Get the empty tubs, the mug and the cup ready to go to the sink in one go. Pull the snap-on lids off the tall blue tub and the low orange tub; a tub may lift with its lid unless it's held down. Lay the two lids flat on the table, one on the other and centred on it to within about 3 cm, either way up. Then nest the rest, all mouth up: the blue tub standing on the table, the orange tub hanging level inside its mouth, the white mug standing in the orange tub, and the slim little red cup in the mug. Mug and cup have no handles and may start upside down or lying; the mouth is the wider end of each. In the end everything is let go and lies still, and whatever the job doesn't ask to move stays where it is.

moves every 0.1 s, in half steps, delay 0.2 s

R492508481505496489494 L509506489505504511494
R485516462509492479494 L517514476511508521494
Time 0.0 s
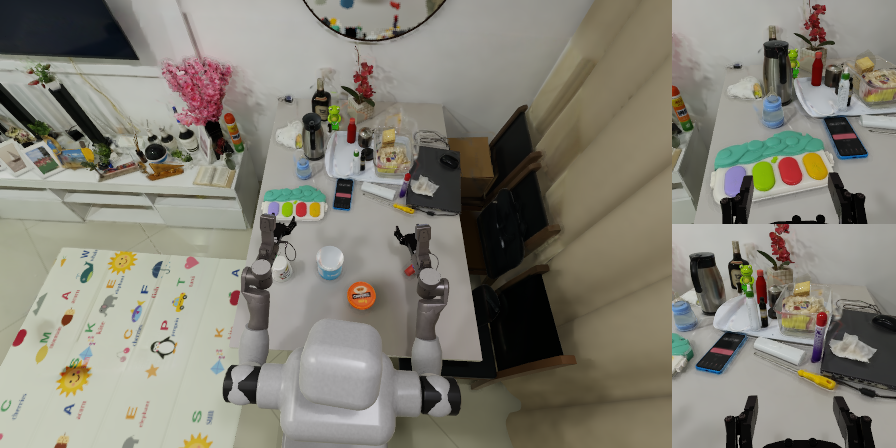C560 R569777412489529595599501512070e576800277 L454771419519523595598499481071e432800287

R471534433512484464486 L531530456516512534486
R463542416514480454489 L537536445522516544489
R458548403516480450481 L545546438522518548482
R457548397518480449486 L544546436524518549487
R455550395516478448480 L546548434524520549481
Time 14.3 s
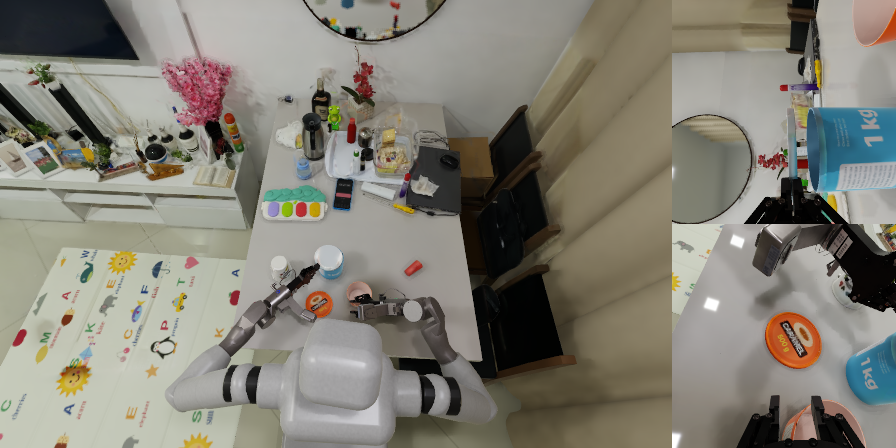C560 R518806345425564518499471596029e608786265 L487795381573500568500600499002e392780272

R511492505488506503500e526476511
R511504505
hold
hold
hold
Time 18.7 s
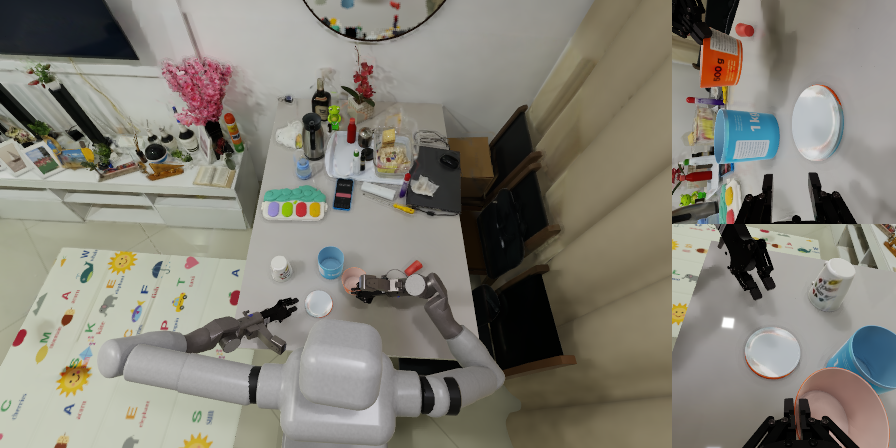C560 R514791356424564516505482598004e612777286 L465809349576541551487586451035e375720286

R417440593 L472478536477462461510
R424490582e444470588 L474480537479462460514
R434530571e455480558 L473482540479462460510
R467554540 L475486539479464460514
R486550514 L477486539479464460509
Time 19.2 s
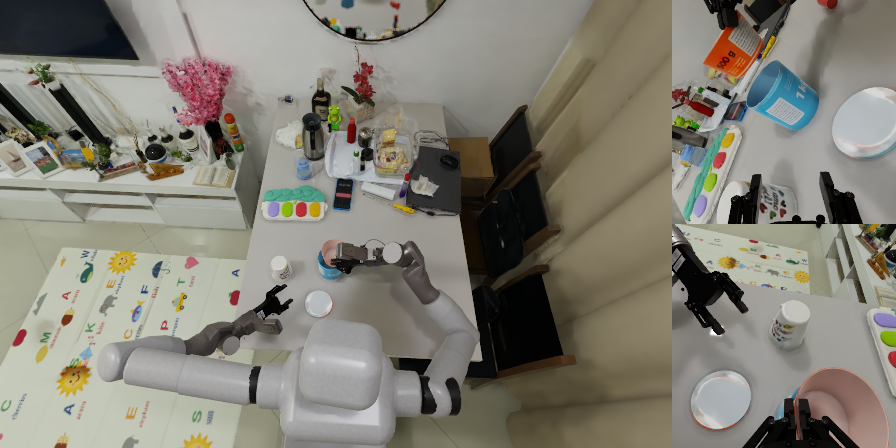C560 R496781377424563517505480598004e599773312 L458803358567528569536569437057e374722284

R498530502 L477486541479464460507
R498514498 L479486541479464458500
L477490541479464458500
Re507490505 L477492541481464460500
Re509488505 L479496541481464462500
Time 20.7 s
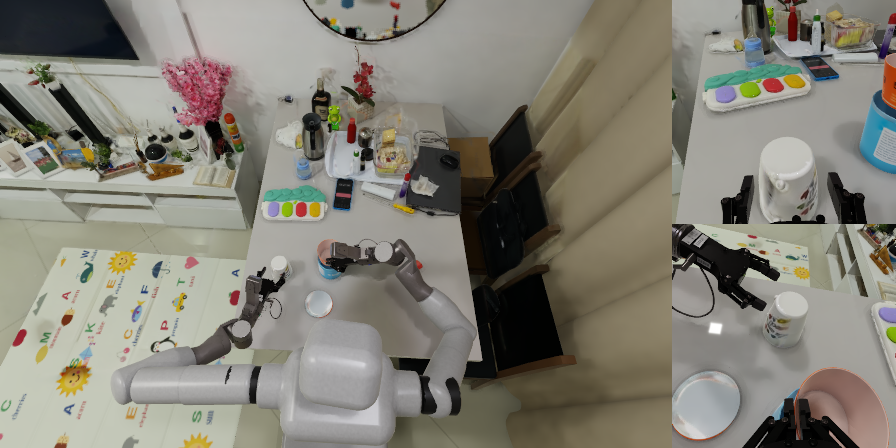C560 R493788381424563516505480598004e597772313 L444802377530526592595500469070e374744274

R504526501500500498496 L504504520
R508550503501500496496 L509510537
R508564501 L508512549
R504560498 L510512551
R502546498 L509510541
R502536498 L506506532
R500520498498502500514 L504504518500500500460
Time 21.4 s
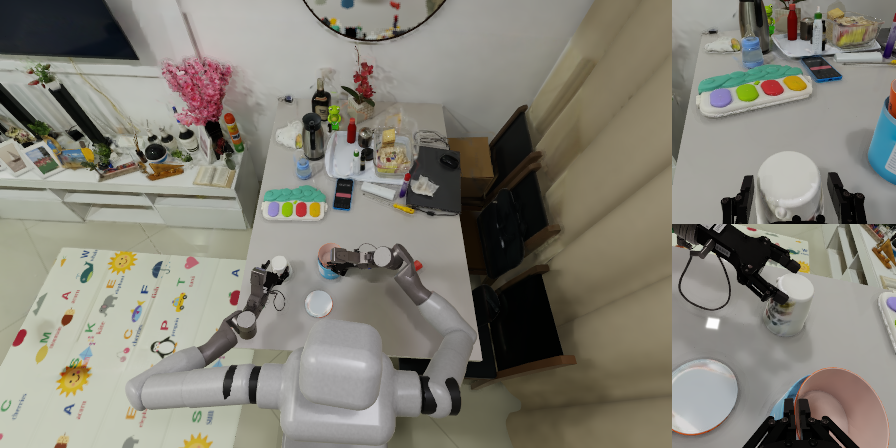C560 R494799381425564517504479598004e597774311 L447805386530526592595500469070e377755272

R502510500498502500514 L501502506500500500460
R502504500498500498511 L500502500500500500460
R502506498 L500502500500500500460
R500506498 L500502500500500500460
R500508498
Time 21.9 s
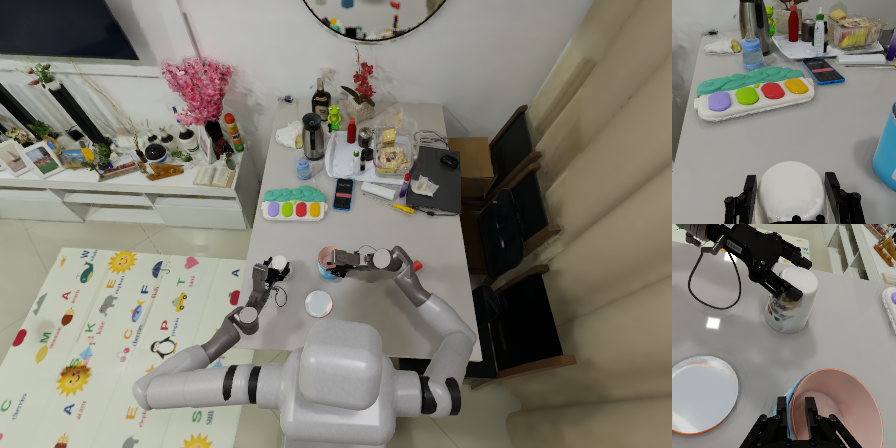C560 R494801381425564517504479598017e597775310 L448805389530526592595500469065e379759272

R500506498
R502504498
hold
hold
hold
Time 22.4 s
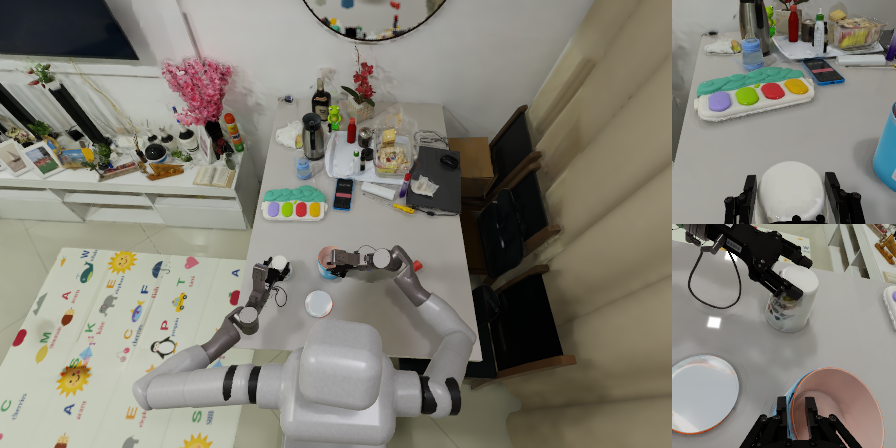C560 R494802381425564517504480598017e597775311 L448805389530526592595500469065e378758272

R500478500 L500478500
R500456500 L500454500
R498438502498502514500 L504436501503504479490
R499438506496504529500 L511432505507506461490
R505446507489506542506 L517438508506508451490
R507448507484508550506 L524440511507510445490
R520458516484508550511 L528440515509508442490
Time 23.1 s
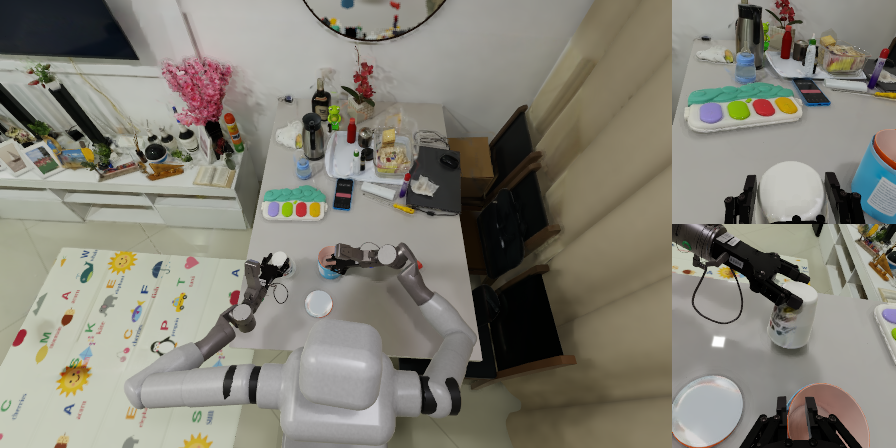C560 R493790380417554515507485599018e597776309 L450795389538519591592481466065e377754272

R525468519486508548508 L532446516507508443490
R522478515488506536505 L539446519507508441490
R515484510491504525500 L539444521509508440490
R507488505496502513500 L543448521507508441490
R502496504 L543450521507508441490
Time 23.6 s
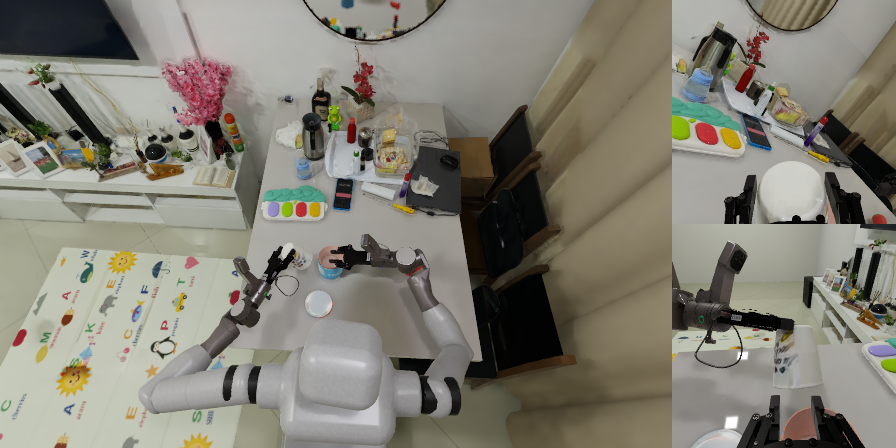C560 R497781383403520515515502599029e596783301 L460782393549489587564437456065e384768271

R500496502 L540448517507508443490
R500496502 L536452516507508447490
R500494502 L526460513505506459490
R500494502 L517470510504504471490
R500496502 L507478505504502485490
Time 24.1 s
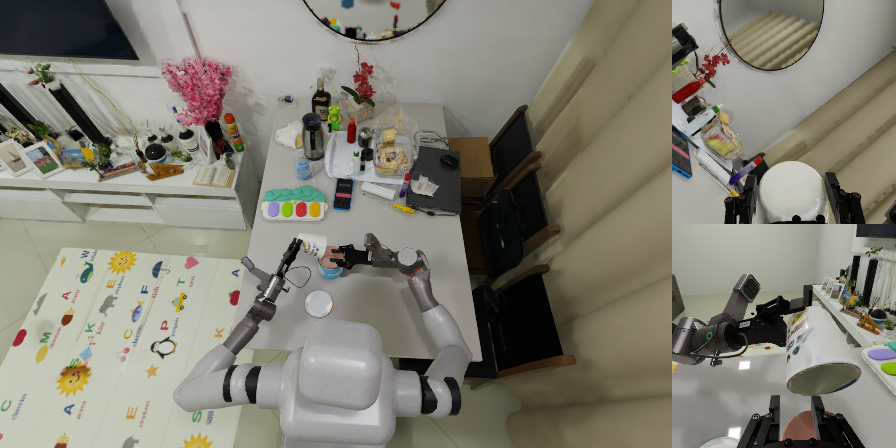C560 R498781383403518515516503599029e595784301 L469773396544466583528418451065e396784272

L502488502
L498490500
L498490500
L498490500
L498490500
L498492500
L500494500
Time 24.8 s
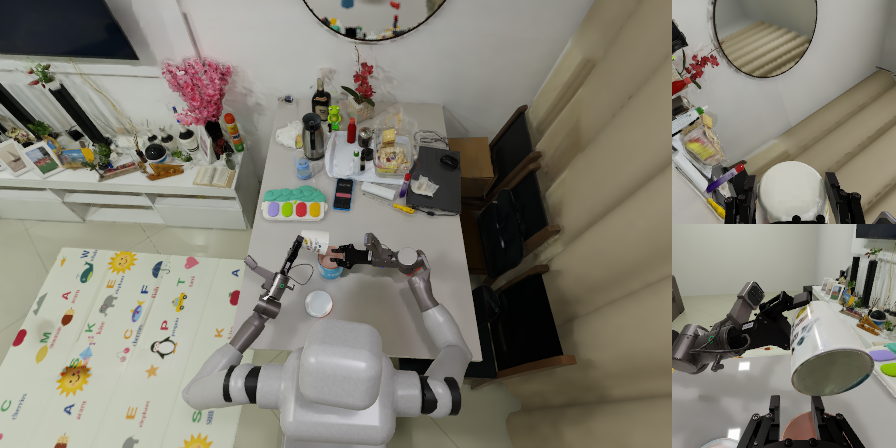C560 R498780384403518515516503599029e595784301 L471771397542461582520416449065e401788273

L500496500
hold
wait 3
R476492505500502498500
R451482512500504498500
R442480507
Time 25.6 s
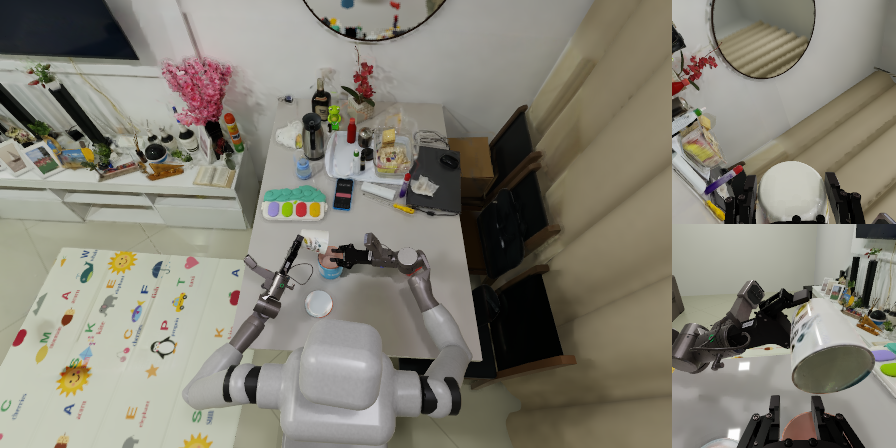C560 R497780385403519516517504598029e594784302 L470770397542460581519416449065e401788273

R450486504
R472496501500500498471
R490502499500500498471
R498504500500500500482
R500502502500500500494
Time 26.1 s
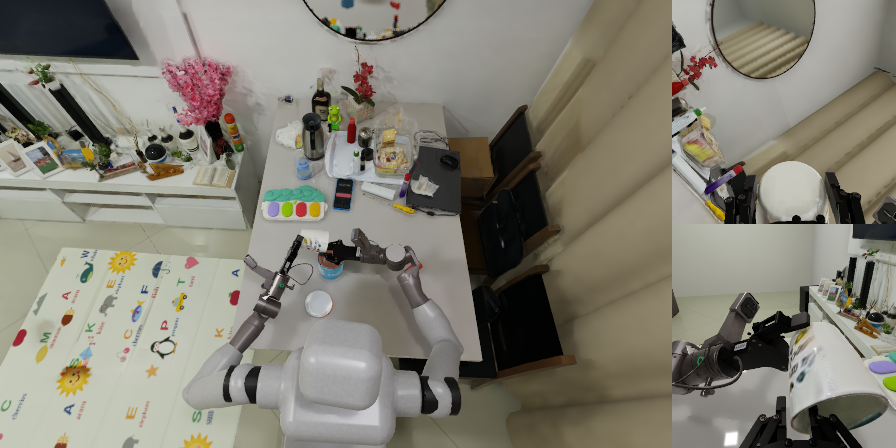C560 R487777386403519516517503598007e589784305 L470770397542460581519416449065e401788273

R500504502500500498494
R500504502500500498494
hold
hold
hold
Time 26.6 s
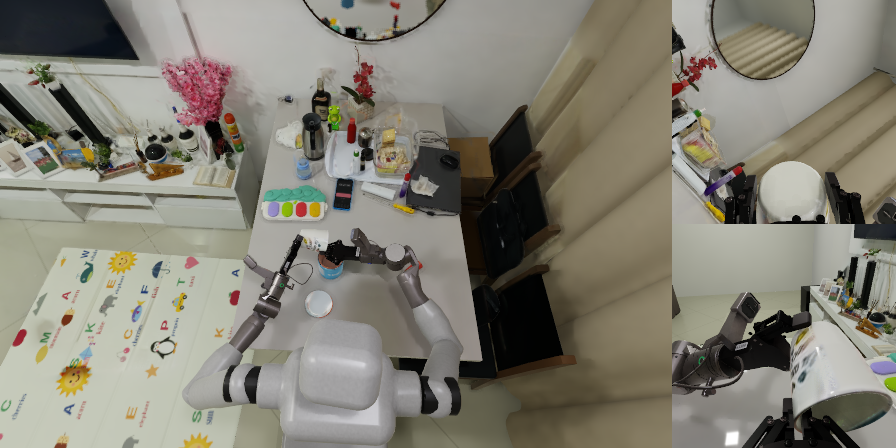C560 R487777386403519516517503598007e589784306 L470770398542460581519416449065e401788273

hold
L502500500500500500514
L502500500500500500507
L502500498500500500506
R502496498
R500496498
hold
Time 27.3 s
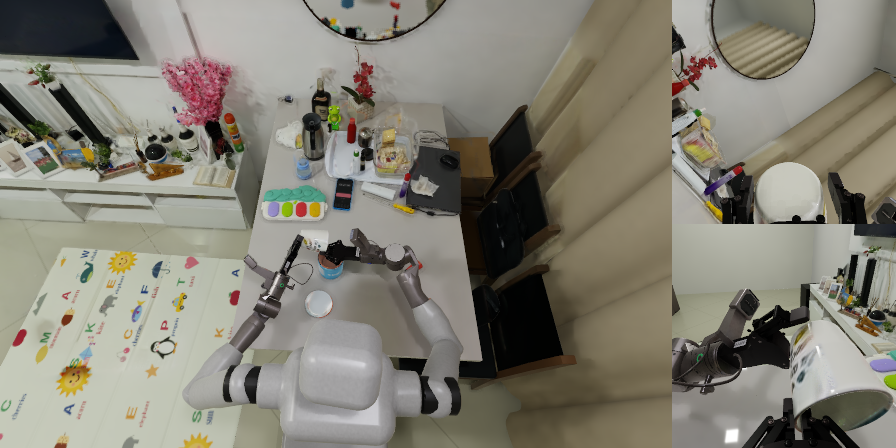C560 R487778386403520516517503598006e590783307 L471770397542460581519416449071e400787273

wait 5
R513494506509494495495 L479500497
R524492511517488488495 L461500491
R530488516527478476495 L440500489
R528486515536470469495 L432502488
R524482515540470467495 L422496504
R522484515540470465495 L416492521
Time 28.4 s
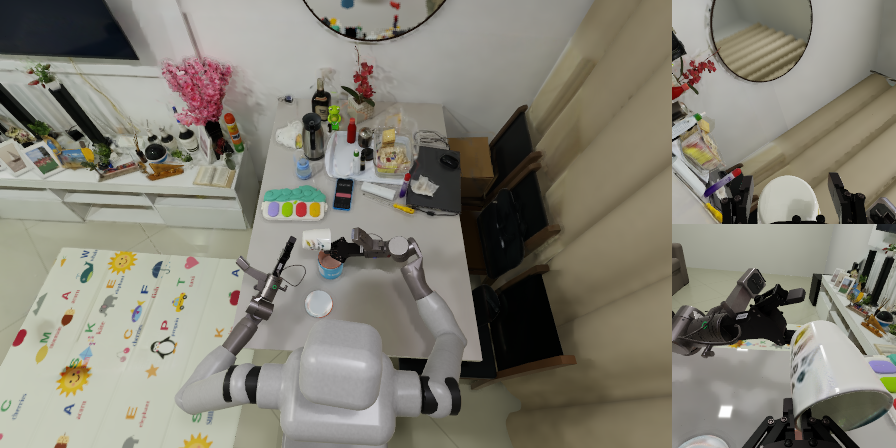C560 R492777387405532506501485599006e592776313 L461768395542459581518417448071e396784270

R520484512542468465495e511412555 L429494525
R516484512542466465495e510408551 L446498519
R522488511542466463495 L473502509
R520488514540468465495 L487504506
R513486510540468465495 L494506503
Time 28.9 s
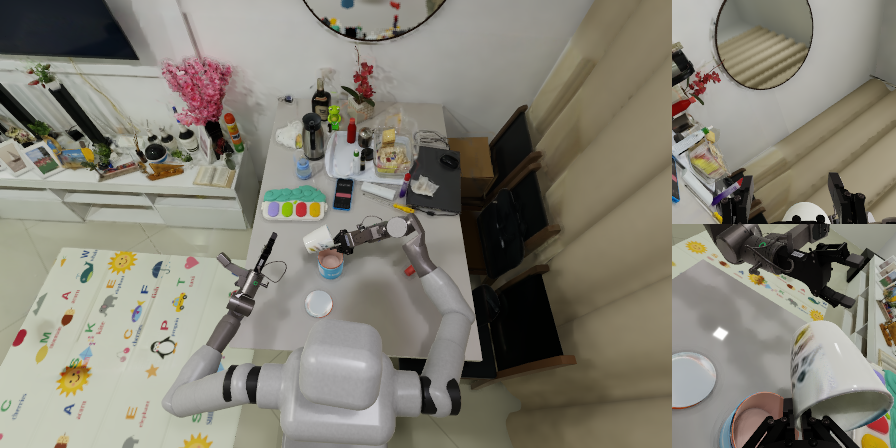C560 R498776390420560497465457583006e593757325 L447766398542459581519417448071e391779268

R511488509540468465495e497420527 L496506502
R513490508542468465495e501416522 L496504502
R518492512542468465495 L496504502
R518492512542468465495 L496504502
R513494508540468465495e493436509 L496504502
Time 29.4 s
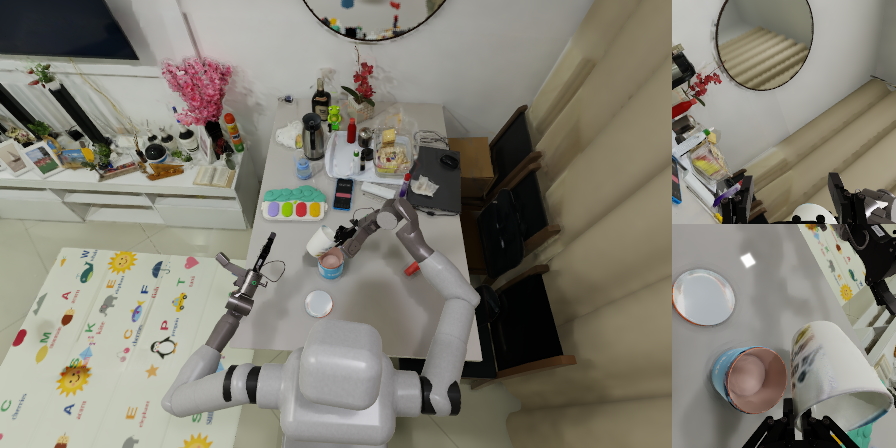C560 R502775392442582503430449550006e592741332 L447766398542459581519417448071e391779268

R511494505540466463495e495434507
R515496508540466463495
R511498507540466465495
R509504505540468465495e498450498
R504506501536470467495e500446496
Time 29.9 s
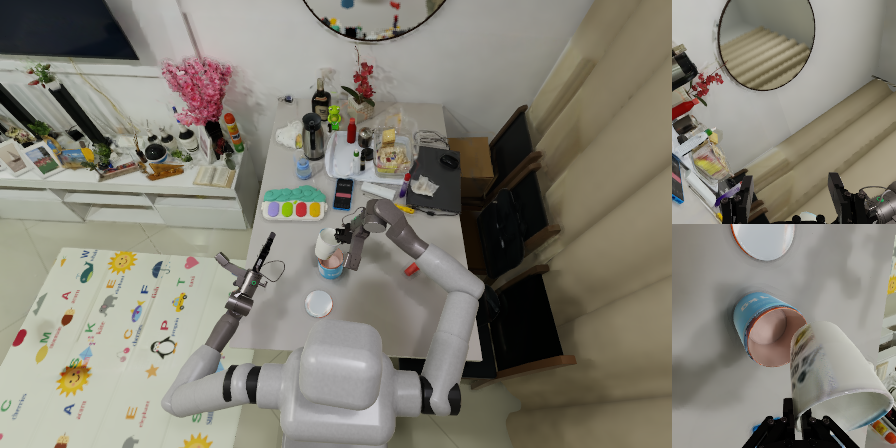C560 R506775394468592521407465509006e590728333 L447767399542460581519416449071e391779268

R508504503534472468495
R504510503525480477495
R500518498516486486495
R502514500507494493495e500472496
R502508498e500470496
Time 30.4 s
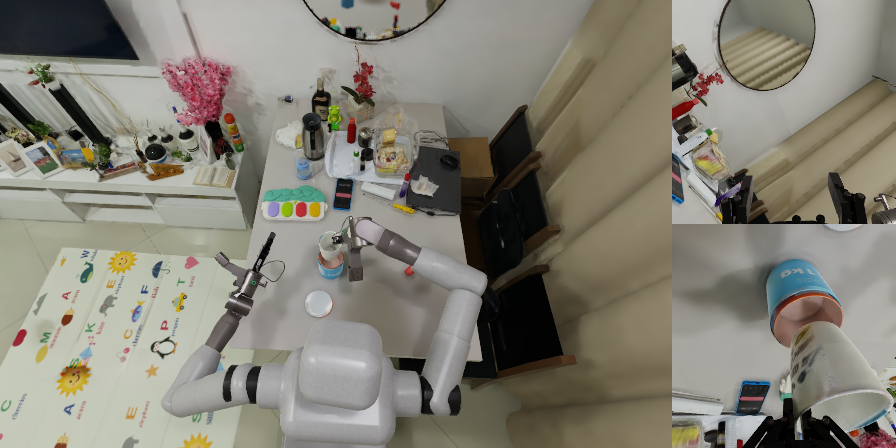C560 R506777395482590539402488483006e590721333 L447767399542460581519416449071e391779268

R509494507
R505496505
R502498504
R502498504
hold
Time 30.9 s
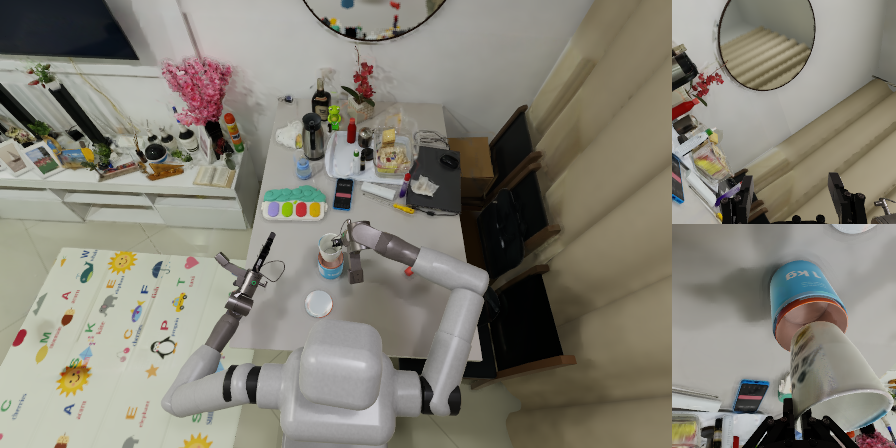C560 R506778395482590540402489482006e590719333 L447767399542460581519416449071e391779268

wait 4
R500520496498500500495
R499540494494500501495
R499562492494498501495
R500570496e496508502
R499560494e496500502
R504540498
R500526500
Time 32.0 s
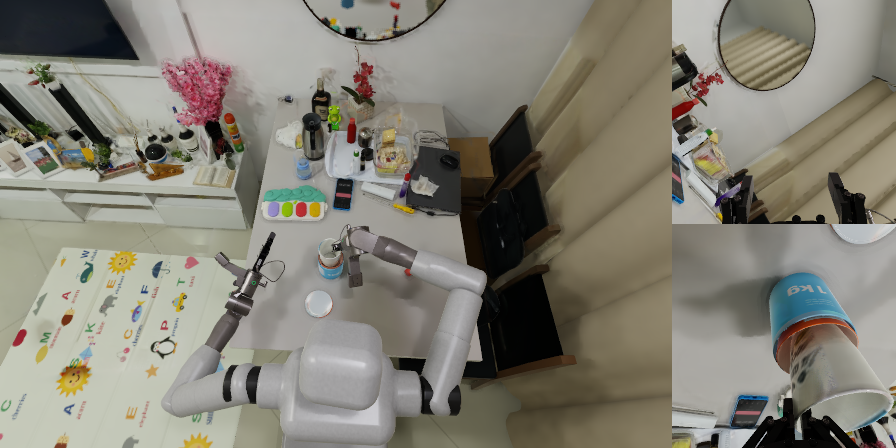C560 R506791394482591537402488482006e589722333 L447767399542460581519416449071e391779268

R498526496
R498516496498500500514
R498508496498500500514
R500504498498502500511
R500504496
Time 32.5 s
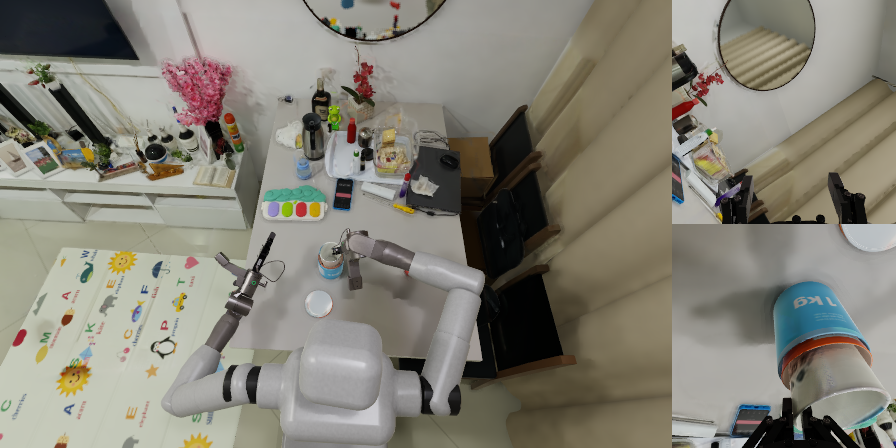C560 R506795394482591538402489482016e589723333 L447767399542460581519416449071e391779268

R500504498
hold
hold
hold
hold
hold
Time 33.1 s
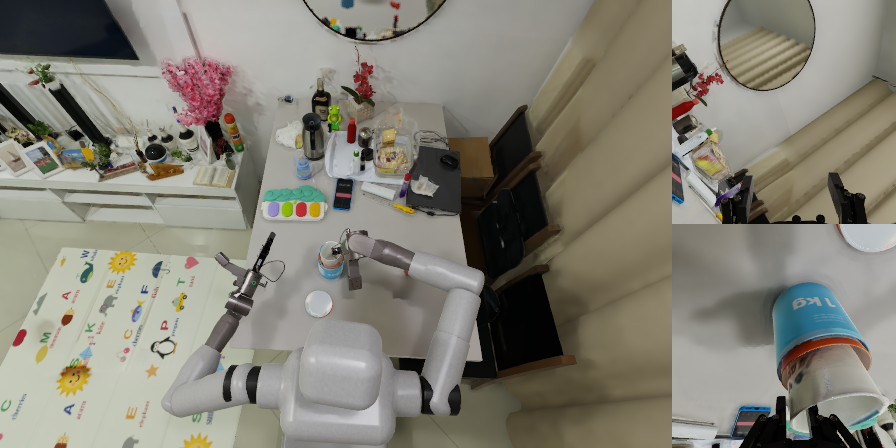C560 R506795394482591537402488482018e589722333 L447767399542460581519416449071e391779268

hold
R500474500
R500450500
R518424502502512500513
R538418499500528498513
R578462496498540498521e533450474
R610510492498546498514e552464465
R633548487495550493517
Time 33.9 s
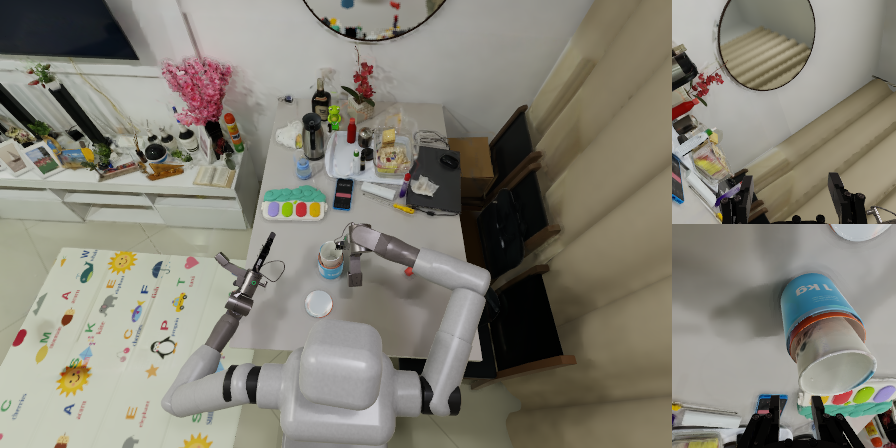C560 R513782393489592537401488500035e593717331 L447767399542460581519416449071e391779268

R625560484495550495511
R617570481493550495513
R616578479491550495508e532502478
R615578482492550497505e526496481
R619572485495552495500
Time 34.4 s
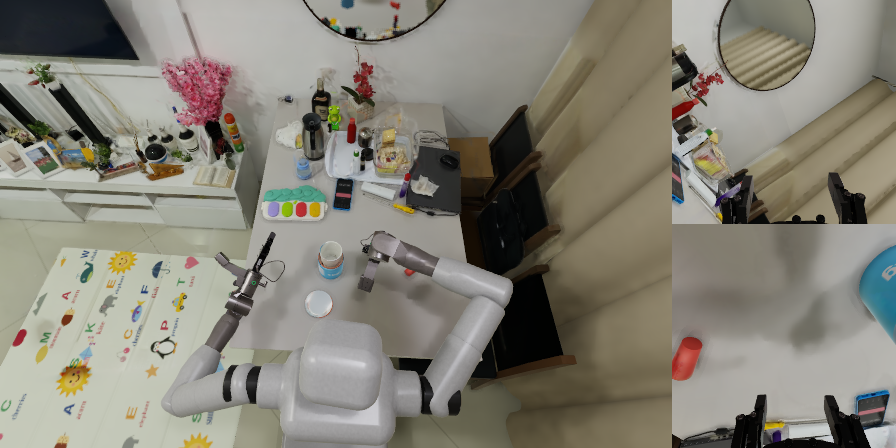C560 R541796390508594534409492541056e603716325 L447767399542460581519416449071e391779268

R615566486495550495500
R609564482493546495500
R585548485494534497500e513502490
R563534488496524499500e505490493
R534510500500512498500
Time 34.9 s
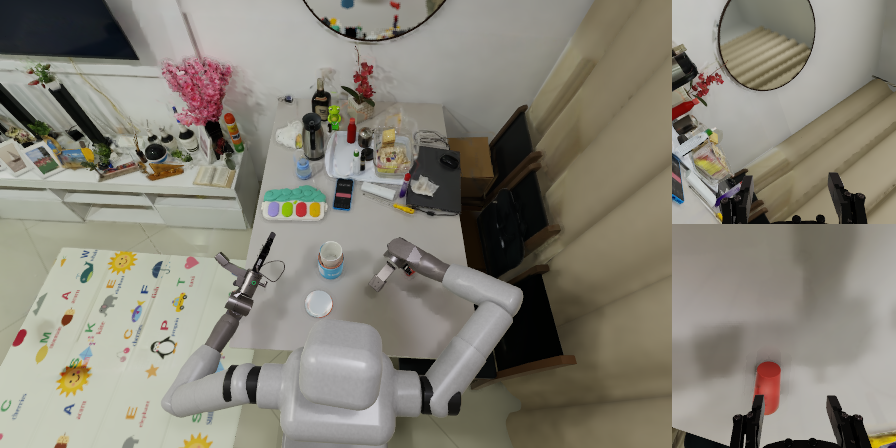C560 R568813386523595522434498575058e609719321 L447767399542460581519416449071e391779268

R512500502
R502498502
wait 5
R506518503
R513536504
R517550504
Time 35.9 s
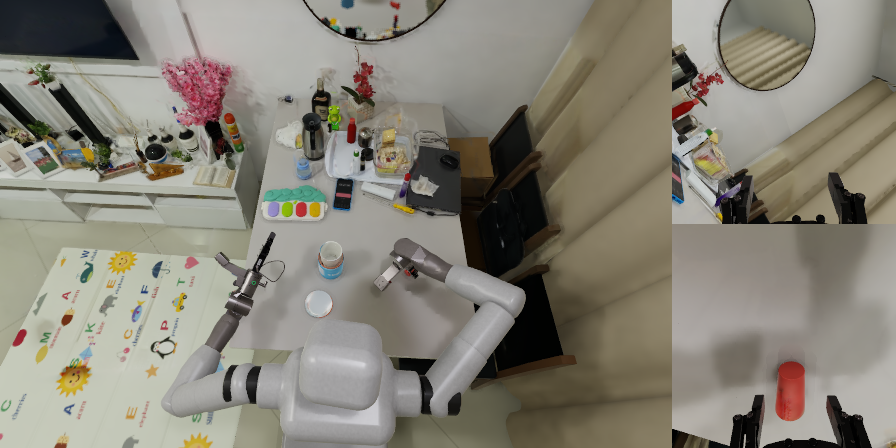C560 R574816386525595520440499580058e609718320 L447767399542460581519416449071e391779268

R513554504
R511544505
R508536501
R502520502500500500460
R500508498498500500460
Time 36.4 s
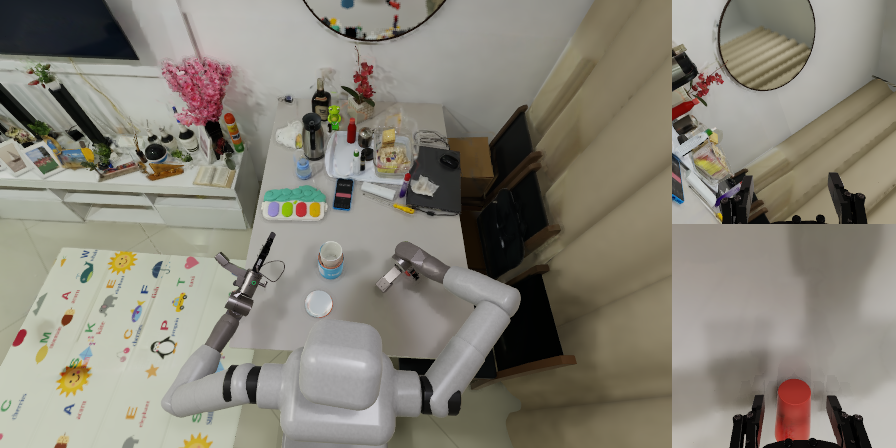C560 R578826387525595520441499581058e608722322 L447767399542460581519416449071e391779268

R500502498500500500460
R498502498500498500468
R498502498500498500468
R500502500498500500468
hold
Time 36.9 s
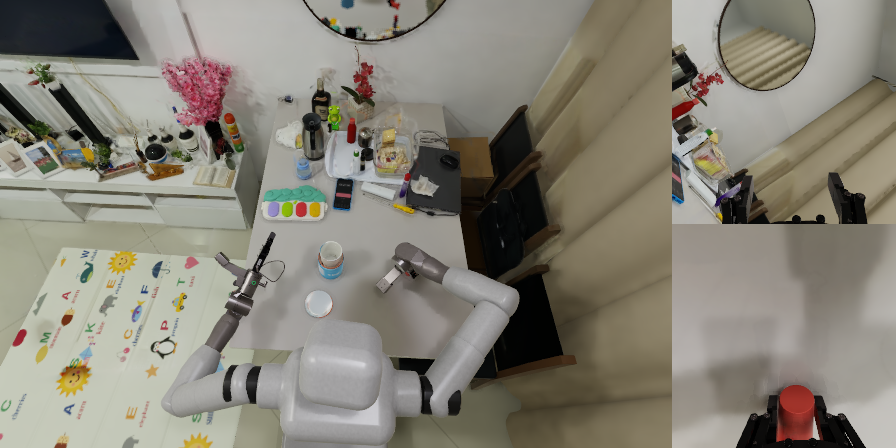C560 R578827387525595520441499580032e608723322 L447767399542460581519416449071e391779268

hold
hold
hold
R498476498 L529500490501508510500
R498450498 L556500479504514520500
R497438506512478497490 L593496466510526529500
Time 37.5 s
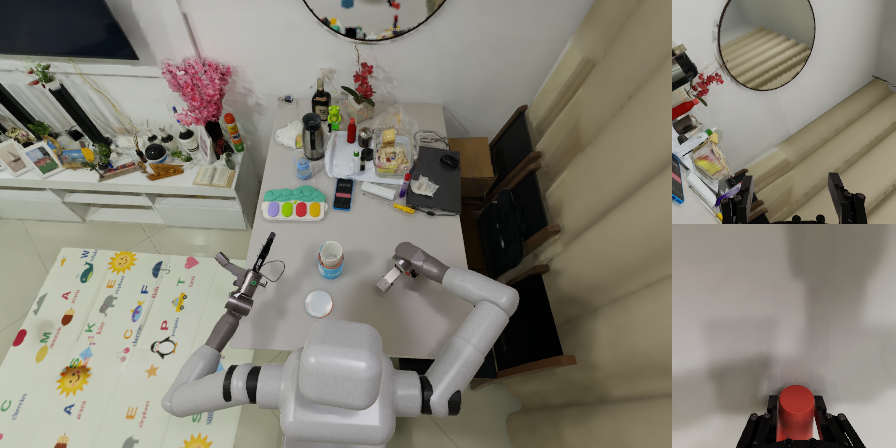C560 R578827387525595519441500580032e608723321 L447767398543460581520417448071e391778269

R493442507519458494490 L618498457511532537500
R485448494521450491490 L629496454511536541493
R479446495523446489490 L633496451511538541493
R472448489523444489490 L631494451513538541492
R472450487521444491490e547508442 L631492449513536541500
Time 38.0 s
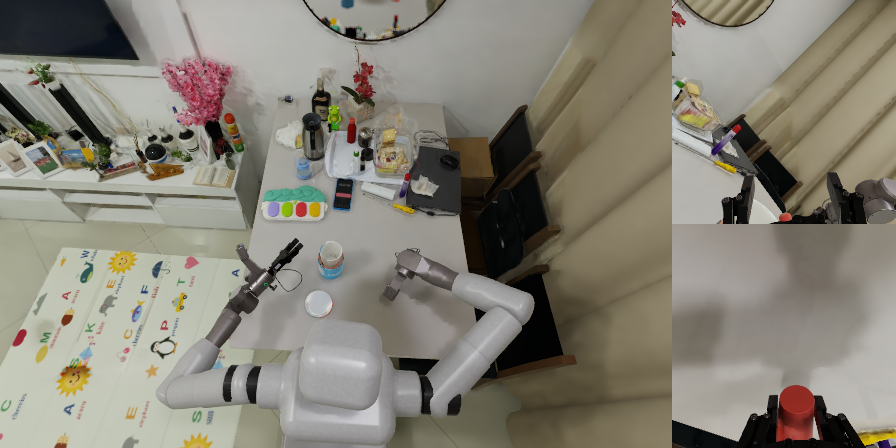C560 R574813387521589540416496554032e615717313 L477768388575475561530431434065e388775276

R470452486521444491490e550522435 L633490449513536541500
R466456486523446493490 L635488449515538540500
R462458483521444491490 L629486452515536538500
R466458482521446489490 L623484454515534536500
R466456484523446491490e537540427 L596486464511528527500
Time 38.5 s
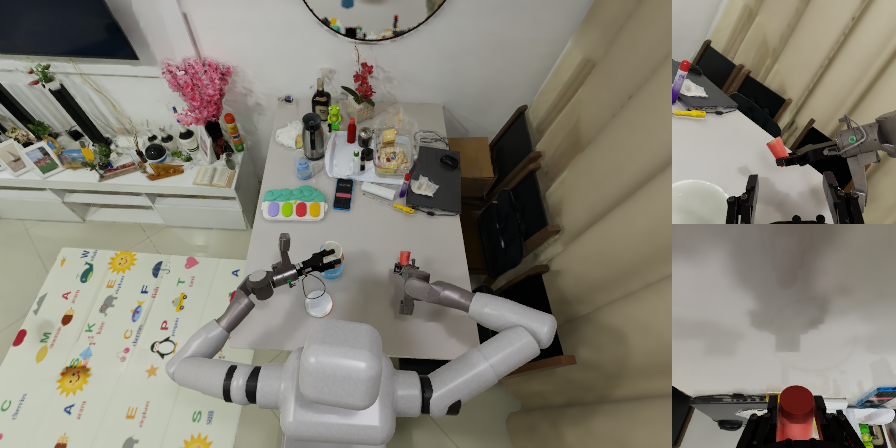C560 R565802383501577563400499503032e625718298 L509769376595504532530450419061e392775292

R466458484521444491490e535550423 L569486475508520517500
R466462482521446493490 L533494492503508510500
R466462484521448491490 L514494496
R468462484521446491490
R468458486523446491490 L503500496
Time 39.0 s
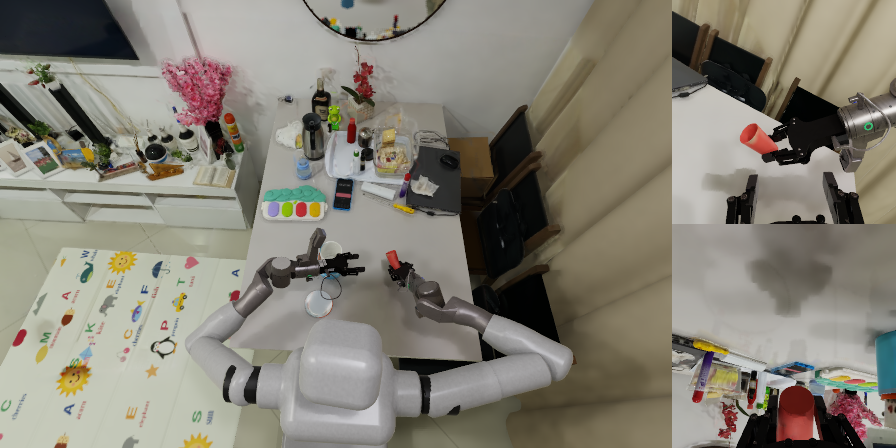C560 R556793379475566571410512457032e631724284 L523768371597518519525459412061e400776306

R470458486523448491490 L501500496
R468456488523446491490 L501500496
R473458491521450491490
R477462493519454492490
R481468496517464492490e500506502
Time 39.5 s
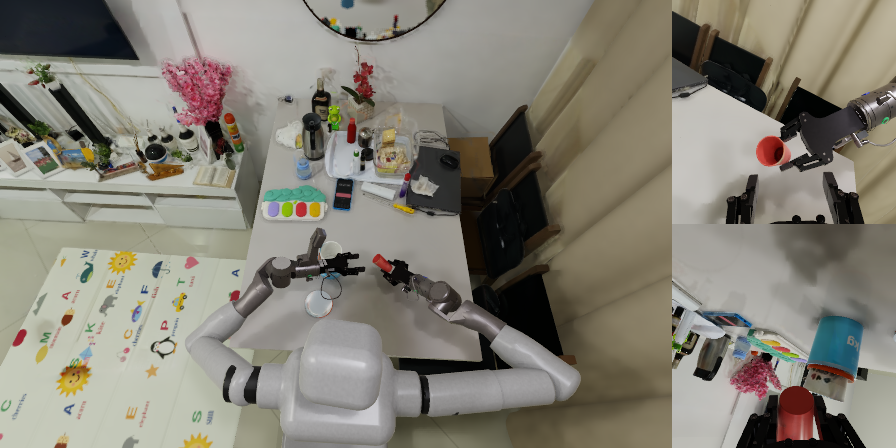C560 R545783374443556560448532421032e633727275 L523767370597518519525459412061e400776306

R488472500513474494490e499506506
R492488499506486499490
R500496502
hold
R500496502
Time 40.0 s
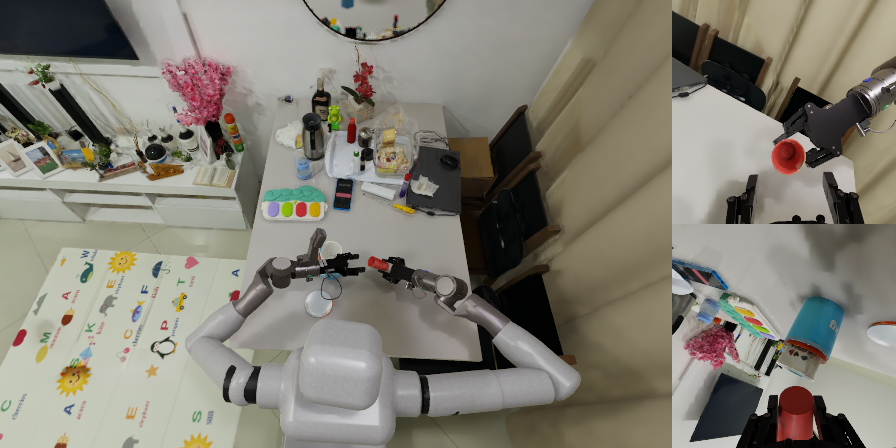C560 R542779373433554552466541415032e633728275 L524768370597518519525459412061e401777307

R500496502
R500496502
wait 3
L519504504
L537508507
L548510510502500502500
L548510512
L539506509
L531504508
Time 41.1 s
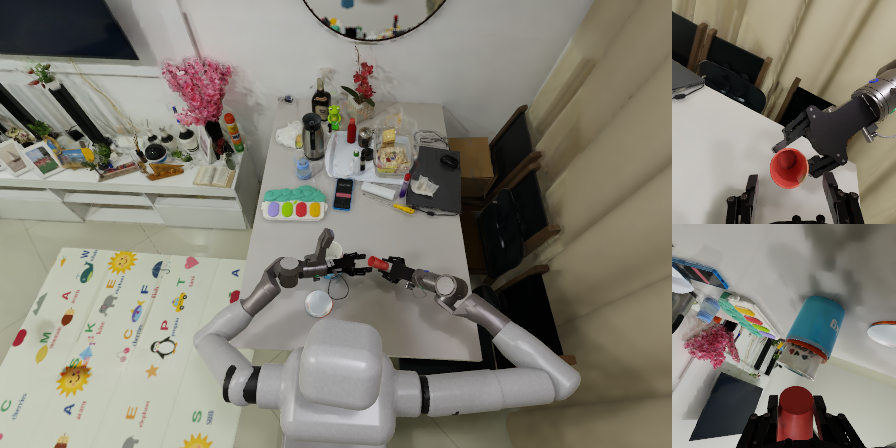C560 R542778373433553552466541415032e633728275 L531769371597518519525460412061e405779309

L515502506500498502460
L505500505500498502460
L500498504500500500460
L500498502500500500462
L500498502500500500463
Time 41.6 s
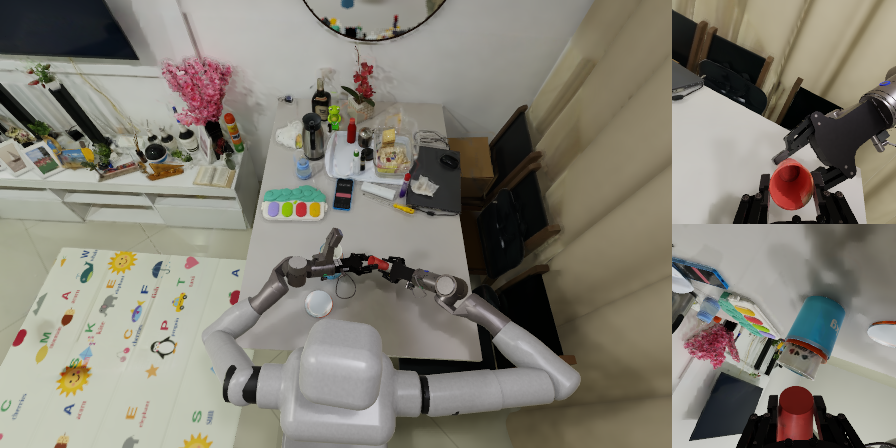C560 R542778373433553552467541415032e633728275 L535771372596519519525460412039e410780312

L500498502500500500462
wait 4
R500500500500500500521
R500500500500500500521
R500500500500500500518
hold
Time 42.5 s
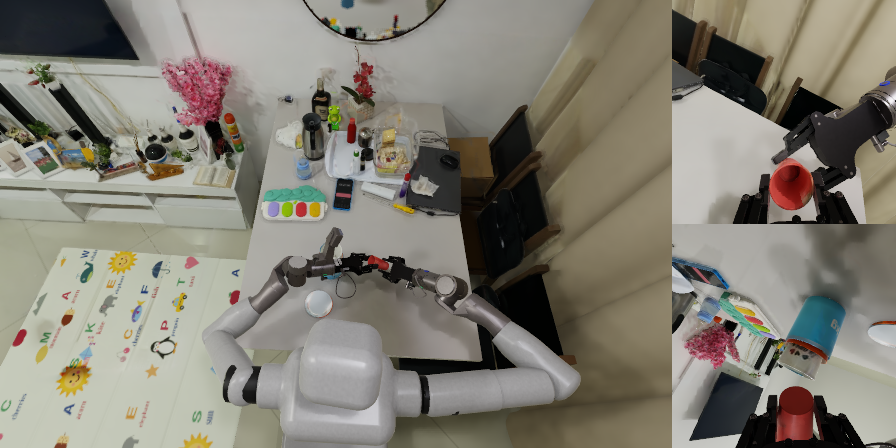C560 R542778373433553552466541415041e633728275 L536770372596519519525459412038e410780312

hold
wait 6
R519506494 L483498508503502512490
R541512489 L466498518505506522490
R563516488498510500505 L442486533509510537490
R573516489498516500505 L425482544510512549490
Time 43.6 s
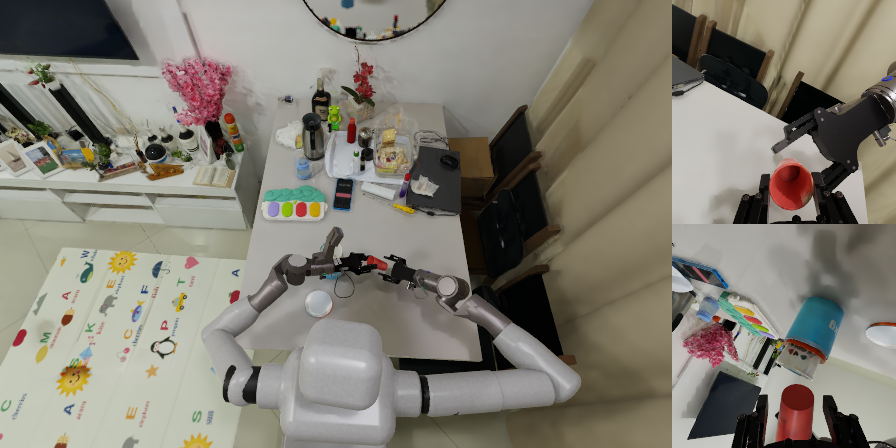C560 R545779371433553552468542415051e633730271 L533771373595526517526462411038e408775316

R592508493500530500514 L416468553513512553490
R609498499500544502511 L414470553513512557490
R609484504500546502510 L414472555513512557490e480338553
R602480507500542502505e486512437 L412476555513512557490e489326538
R575482507502530500500e491496459 L412500553513512557490
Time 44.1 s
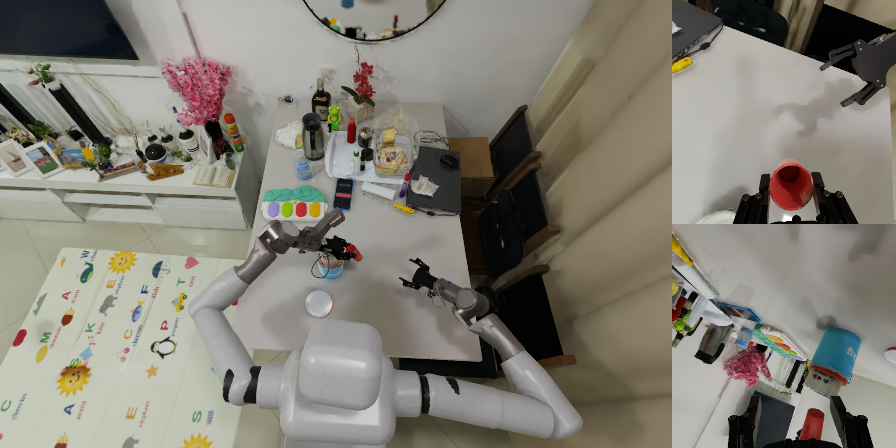C560 R569780370450554567445540427067e632737254 L513767383575565508526482405038e405751328

R554498499498522498500 L423518546513510553490
R526502497498512500500 L457532526508508535490
R510500499 L485536510505504522490
L498526500499502510490
Re502490500 L500510498e502488502
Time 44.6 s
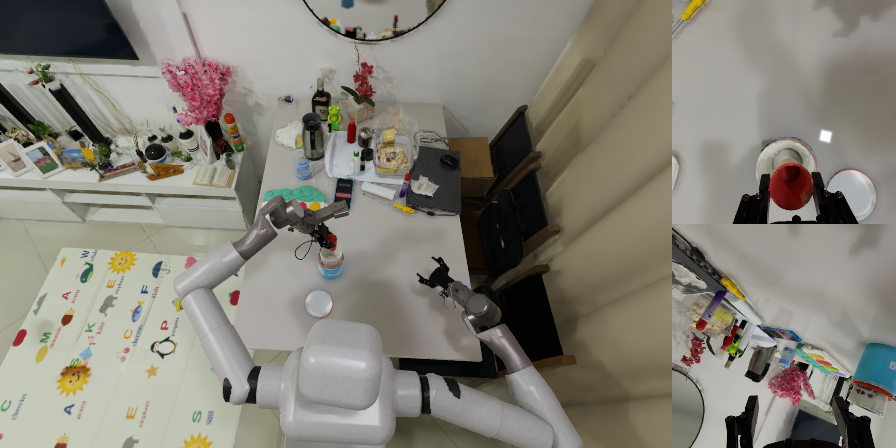C560 R580778371462554575434541437069e630739246 L498771392547588510522500402038e406725333

Re502490500 Le498490498
R500504498
R500502500
hold
hold
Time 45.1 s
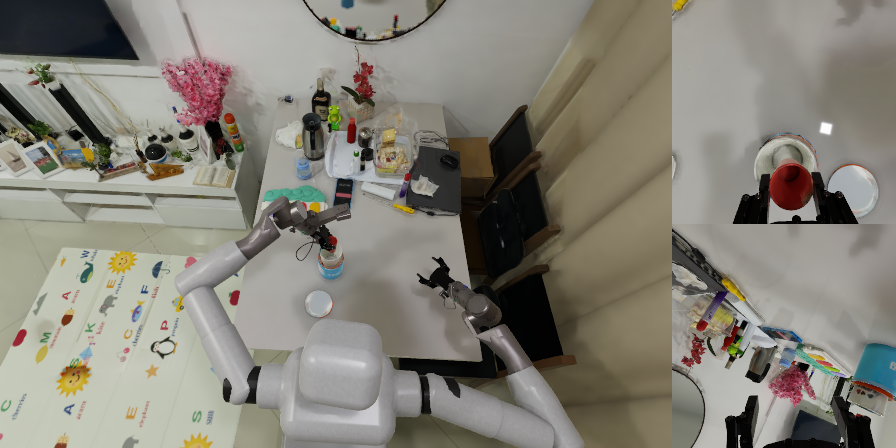C560 R581778371462554575434541437069e630738246 L498772392546588509521500402038e407724334

hold
hold
hold
L500524500
L500550500498500500490
L501574496
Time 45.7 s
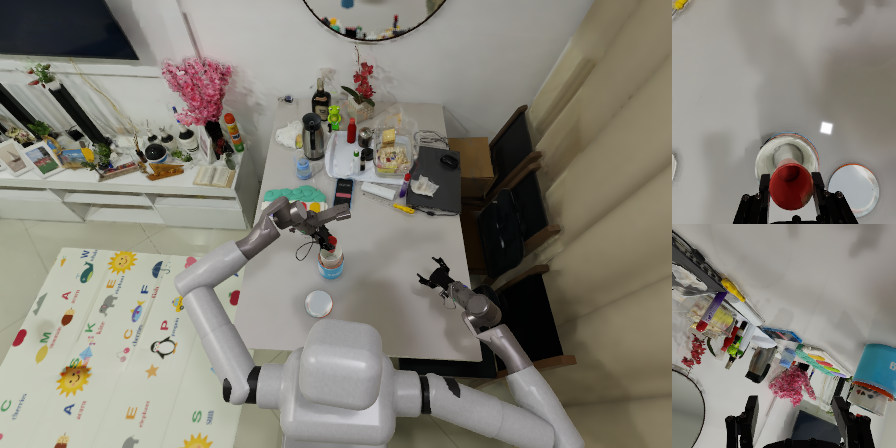C560 R581778371462554575434541437069e630738246 L498773393546588510522500402038e406726334

L501582496
L499574494
L499562492
L501544496e498506498
L501534496e500498500
